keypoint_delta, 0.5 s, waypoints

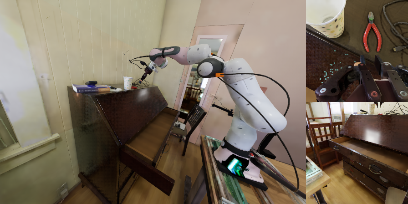R -115 107 902, -49 87 1, -2 -3 100, 24. Camera 438, 5 32 95, 99 -16 0

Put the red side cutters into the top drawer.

R483501489495498509501500500
